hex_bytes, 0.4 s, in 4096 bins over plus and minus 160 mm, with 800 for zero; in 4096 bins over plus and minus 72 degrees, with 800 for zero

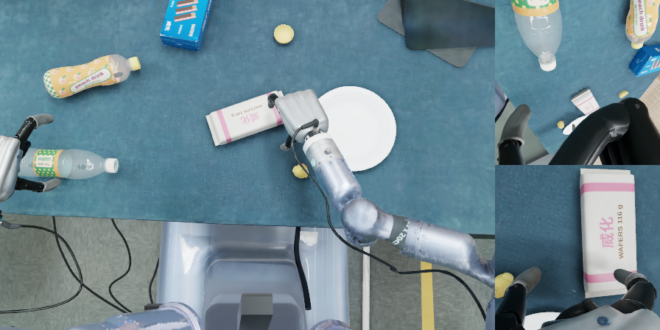R 58 786 237, -33 95 1, -29 -11 95, 81, tips 5 78 136, -3 146 143, -12 77 84, -30 81 77, -49 79 77. L -371 668 153, 56 75 35, 0 -42 91, 101, tips 7 63 137, 13 155 141, 24 86 75, 39 85 65, 53 88 52. Camera 849, -1 98 19, 100 1 0

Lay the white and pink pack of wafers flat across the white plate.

9E8A318F38A98847FA0067FE7B382E80884D7F0800800800800800800800800800800800800800800800000800800800800800800800800800800800800800800800
